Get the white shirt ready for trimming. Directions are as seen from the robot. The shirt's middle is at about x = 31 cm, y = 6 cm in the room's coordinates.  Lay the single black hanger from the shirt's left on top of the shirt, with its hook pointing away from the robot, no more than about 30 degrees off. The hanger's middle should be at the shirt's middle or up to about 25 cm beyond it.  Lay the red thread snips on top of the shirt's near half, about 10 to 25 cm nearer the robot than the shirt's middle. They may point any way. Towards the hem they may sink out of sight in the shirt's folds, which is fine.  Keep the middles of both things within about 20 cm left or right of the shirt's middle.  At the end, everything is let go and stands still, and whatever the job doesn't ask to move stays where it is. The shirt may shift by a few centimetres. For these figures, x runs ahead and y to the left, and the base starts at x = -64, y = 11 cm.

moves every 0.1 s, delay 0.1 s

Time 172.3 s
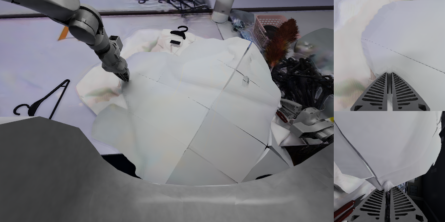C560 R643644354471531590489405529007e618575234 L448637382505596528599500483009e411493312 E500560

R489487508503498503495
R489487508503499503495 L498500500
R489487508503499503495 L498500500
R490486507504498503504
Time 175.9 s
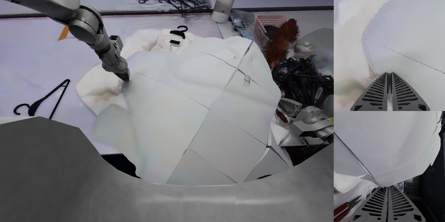C560 R643642355470529591490404527000e618575234 L449636382505596528599500484009e411493312 E500560

R493495504
R493496504
R493497503
R494497503
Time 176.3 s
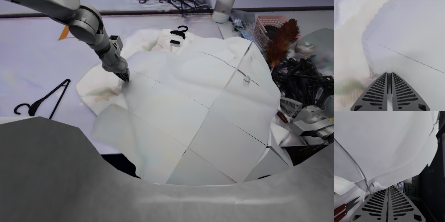C560 R642641356470528591490404527000e618575234 L449636382505596528599500484009e411493312 E500560

R494497503
R494498503
R494498503
R494497503
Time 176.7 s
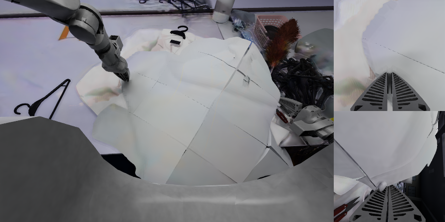C560 R642641356470528591490404527000e618575234 L448636382504596528599500484009e411493312 E500560

R494497503
R494498503
R495498502
R495498502
R495498502
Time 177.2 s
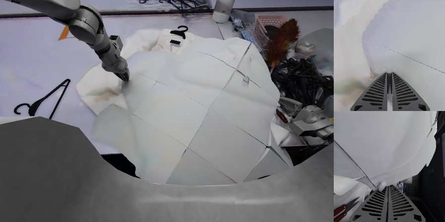C560 R642641356469528591490404526000e618575234 L448636382504596528599501484009e411492312 E500560

R496499503
R498499503
R499499503
R499499503
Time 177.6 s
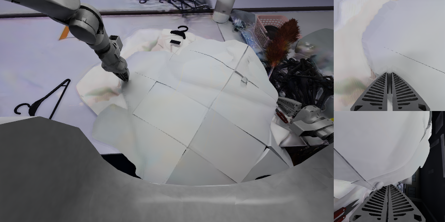C560 R641641356468528591491404526000e618575234 L448636382504596528599501484009e411493312 E500560

R499499503
R500500502
hold
hold
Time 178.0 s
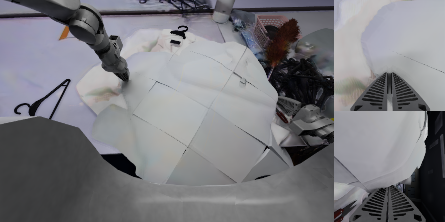C560 R640640356468527591491404526000e618575234 L448636382504596528599501484009e411493312 E500560

hold
hold
R504504499
R508506498
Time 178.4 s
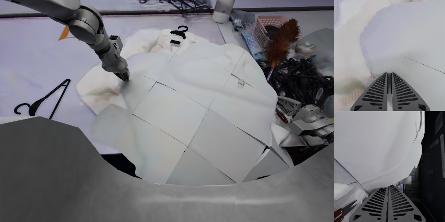C560 R640641356468527591491404526000e618576235 L448636382504596528599501484009e411493312 E500560

R507504500
R508501502
R507503501
R507503501
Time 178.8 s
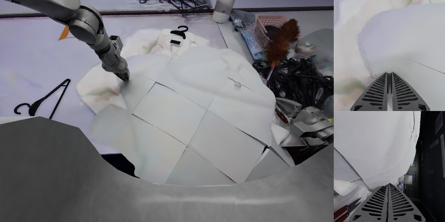C560 R642643355468528591491404526000e618576238 L448636382504596528599500484009e411493312 E500560

R506501502
R506501501
R506502501
R507502501
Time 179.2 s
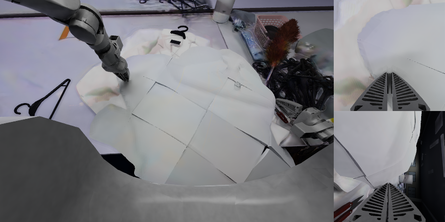C560 R644644355468528591491404526000e619576242 L448636382504596528599500484009e411493312 E500560

R506501501
R504499502
R502499502
R502500501
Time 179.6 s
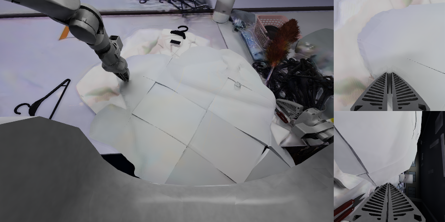C560 R645645355468528591491404526000e619576244 L448636382504596528599500484009e411493312 E500560

R502500501
hold
hold
R501498501
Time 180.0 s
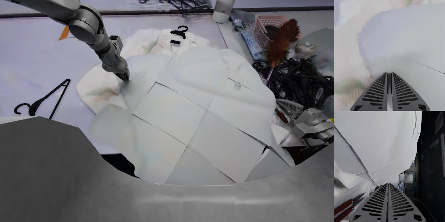C560 R646645355468527591491404526000e619576244 L448636382504596528599500484009e411493312 E500560

R500496501
R501495500
R500500494
R501500494
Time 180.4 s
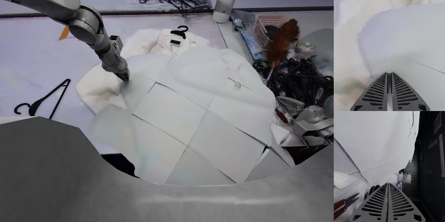C560 R646641357468526591491403524000e619576244 L448636382504596528599500484009e411493312 E500560

R500501493
R501501493
R501501493
R501501494
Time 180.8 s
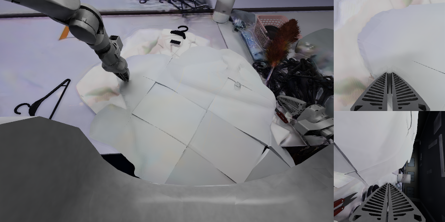C560 R646640357468526591491403524000e620575242 L448636382504596528599500484009e411493312 E500560

R500500494
R500499494
R500501494
R500502494
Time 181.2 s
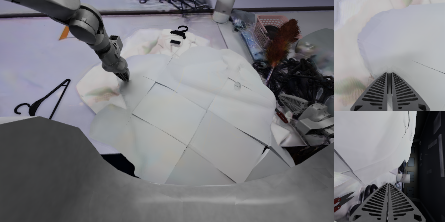C560 R646637357468526591491403524000e620574240 L448636382504596528599500484009e411493312 E500560

R501500494
R500500494
R500500494
R500500494
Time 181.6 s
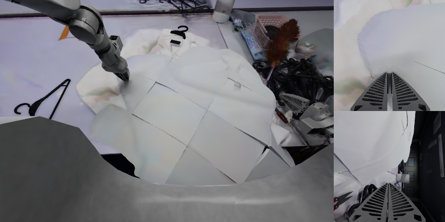C560 R646635357468526591491403524000e621573238 L448636382504596528599500484009e411493312 E500560

R500501493
R500501494
R501500494
R501501494
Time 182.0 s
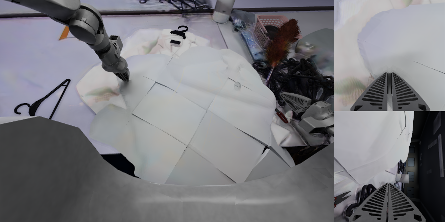C560 R646633357468526591491403524000e621573236 L448636382504596528599500484009e411493312 E500560

R500501494
R500499495
R500500494
R500501494
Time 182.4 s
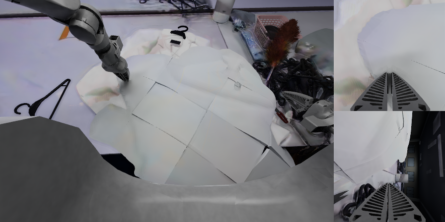C560 R646631357468526591491403524000e621572235 L448636382504596528599500484009e411493312 E500560

R500501494
R500501494
R500501494
R501500494
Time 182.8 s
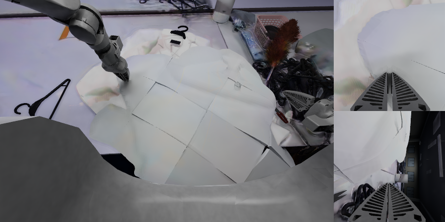C560 R646630357468526591491404524000e622571233 L448636382504596528599500484009e411493312 E500560

R500500494
R500503494
R500505494
R501505495
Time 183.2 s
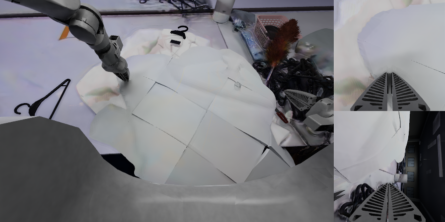C560 R646628357468526591491403524000e622571232 L448636382504596528599500484009e411493312 E500560

R501505495
R501505495
R501505495
R501504496
R501502498
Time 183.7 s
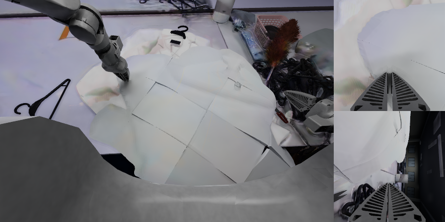C560 R646629356468527591491404525000e622570232 L448636382504596528599500484009e411493312 E500560

hold
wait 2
R502495494
R503488488
R502483471498499499500
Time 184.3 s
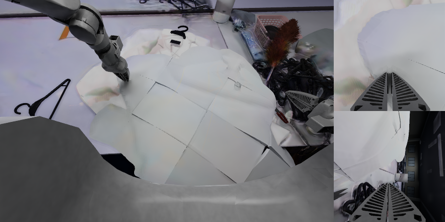C560 R647627354469527591491404525000e622569230 L448636382504596528599500484009e411493312 E500560

R503480457497497499500
R497497447491492496500
R493511446487488494500
R491515447486486493500
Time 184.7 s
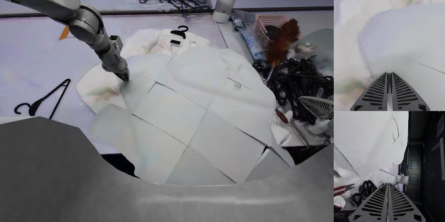C560 R648621336462536585483407532000e626559220 L448636382504596528599500484009e411493312 E500560

R493516446486487492500
R493516447486487493500e512464492
R491516448486487494500e512464494
R494515455488488493500
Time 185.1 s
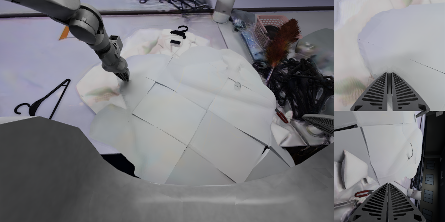C560 R646626318454552572469415543000e630548217 L448636382504596528599500484009e411493312 E500560

R495512463491490495500
R495507476494494497500
R496504485496496498500
R497503491497498499500e502491500
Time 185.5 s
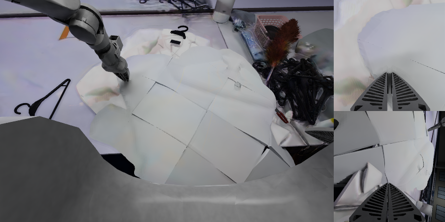C560 R644629306451563560459422547000e632541216 L448636382504596528599500484009e411493312 E500560

R498502497e502493501
hold
hold
hold
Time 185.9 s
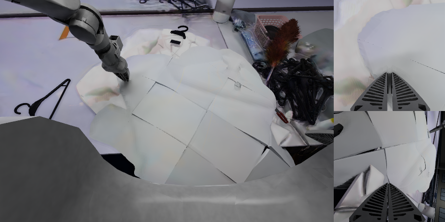C560 R644630304450564558458423549000e632539216 L448636382504596527599500484009e411493312 E500560

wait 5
R503500495498499499500
R505499491496498498500
R511496480492495495500
R517496470488493493500
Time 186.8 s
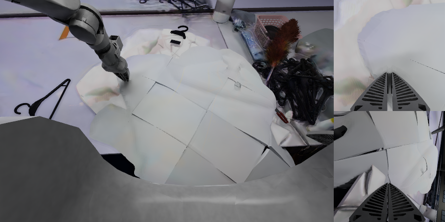C560 R645629302451568555455426550000e633537217 L448636382504596528599500484009e411493312 E500560

R518496465485492493500
R518495464484492493500
R517495464485493493500
R516496464485493493500
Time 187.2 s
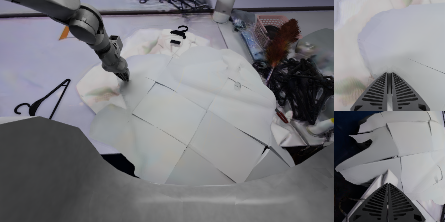C560 R653628289454582535441443557000e636530221 L448636382504596527599500484009e411493312 E500560

R513496470487494494500
R510496476489494495500
R507497483493496497500e501499505
R503498490496498499500e500500503
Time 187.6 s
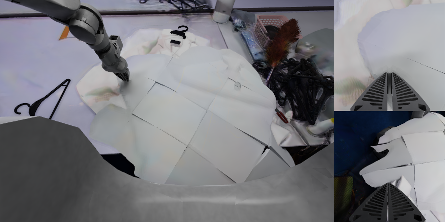C560 R659627277460590516431458560000e637526224 L448636382504596527599500484009e411493312 E500560

R500497502
R500497505
R500498503
R500498502
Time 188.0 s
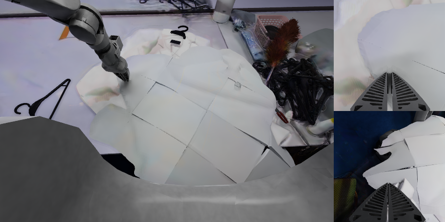C560 R659626276460590514430460560000e637526225 L448636382504596527599500484009e411492312 E500560

R501498502
R501498503
R501499502
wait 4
L500494500
L500487500
L501472501501500499491
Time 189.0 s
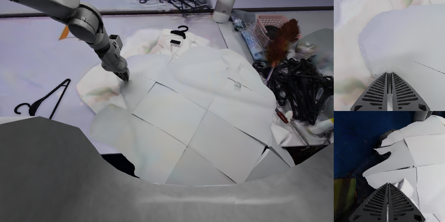C560 R659626276460590514431460560000e637526225 L448635382504596528599501484009e410491311 E500560

L502460502502500499491
L504453503506500499500
L506452504509500498500e474490469
L506459505509500498500e475497472
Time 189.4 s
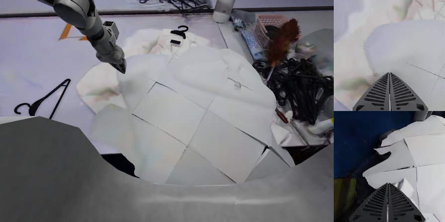C560 R659626276460590514431460560000e637526225 L450617382505594534599500483000e405485303 E500560

L505466504507500498500
L503478502504500499500
L502485503503500499500
L501493501
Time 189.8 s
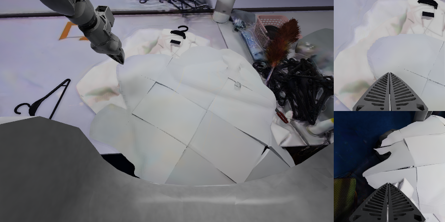C560 R659626276460590514431460560000e637526225 L451608383507591540599500484000e399484296 E500560

L501498501
hold
hold
B495501500
B490501500
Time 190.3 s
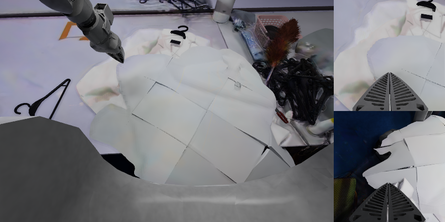C560 R659626276460590514431460560000e637526224 L451607383507591541599499484000e399484295 E500560

B486501500
B481501500
B479501500
B479501500
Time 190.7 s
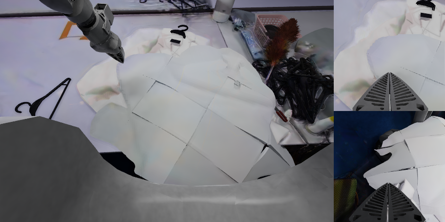C560 R658626273460590514430460559000e636525222 L449607379507591541599499484000e397484291 E500560

B478502500
B478502500
B478502500
B478501500
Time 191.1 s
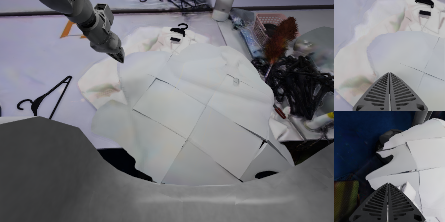C560 R656627272460590514431460560000e634527221 L448608380507591541599499484000e395485292 E500560

B478501500
B478501500
B478501500
B478501500
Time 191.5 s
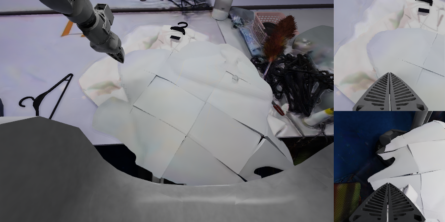C560 R655624270460590515431460560000e633523219 L448605379508591541599499483000e395482291 E500560

B478501500
B478501500
B478502500
B478502500
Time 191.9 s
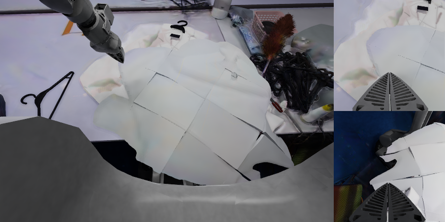C560 R658622270460590515431460561000e635521219 L451603381508591541598499482000e398480293 E500560

B478502500
B478501500
B478501500
B478501500
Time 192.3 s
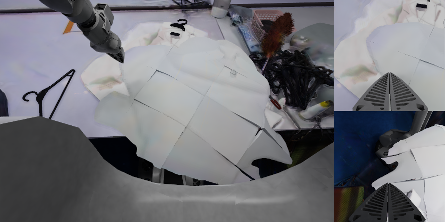C560 R655625272460590515431460560000e633524220 L448606380507591541599499483000e395482292 E500560

B478501500
B478501500
B478501500
B478501500
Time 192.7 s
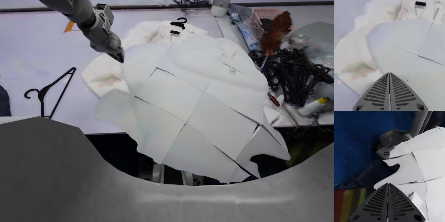C559 R658623276460590514430460559000e637522225 L450604382507591541599499484000e398481294 E500560

B478502500
B478502500
B478502500
B478501500
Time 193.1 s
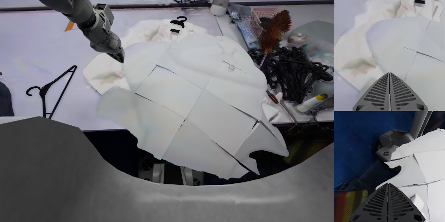C560 R656626271460590515431460560000e634526220 L448607379507591541599499483000e396484292 E500560

B478501500
B478501500
B483496500
B488491500
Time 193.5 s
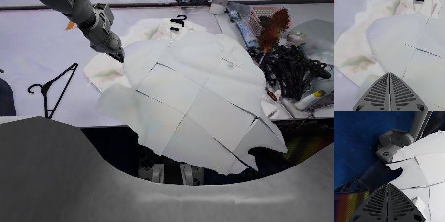C560 R656624274460590514431460560000e634524223 L448605382507591541599499483000e396482294 E500560

B493487500
B496482500
B498480500
B498479500
